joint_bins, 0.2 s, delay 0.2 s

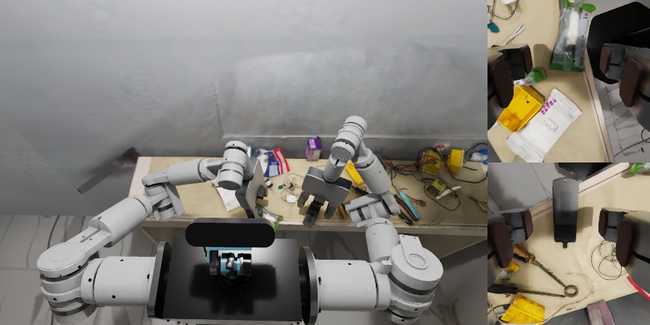R joints 153 -79 53 98 -121 136 -95, 356 -304 88, 1 0 -100, 45 89 0, 101. L joints -143 -112 162 -92 -50 109 10, 359 -74 98, 1 -18 -98, -94 33 -7, 102. Camera -114 -38 1245, 51 3 -86, 2 -100 -2

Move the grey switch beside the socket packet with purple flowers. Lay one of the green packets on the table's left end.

117 133 123 129 120 117 122 194 132 129 133 144 128 120 154 243
